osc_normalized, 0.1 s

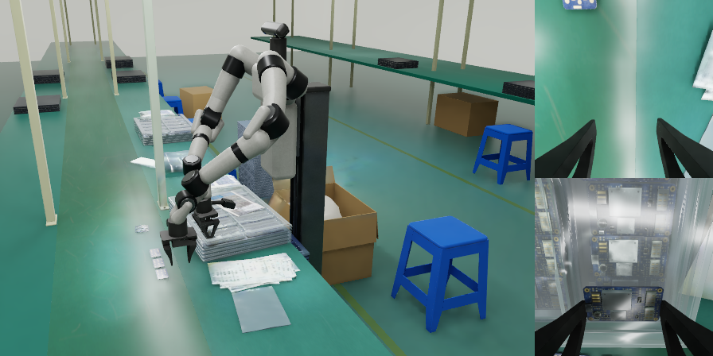R 343 151 84, -8 -1 -100, -12 99 0, 59. L 469 348 106, 0 1 -100, -100 0 0, 49. Base. Camera 648 1681 853, -31 -89 -34, -95 32 0

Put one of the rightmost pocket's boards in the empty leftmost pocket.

[0.000, 0.000, 0.000, 0.000, 0.000, 0.000, -0.22, 0.000, 0.000, 0.000, 0.000, 0.000, 0.000, -0.11, 0.000, 0.000, 0.000]
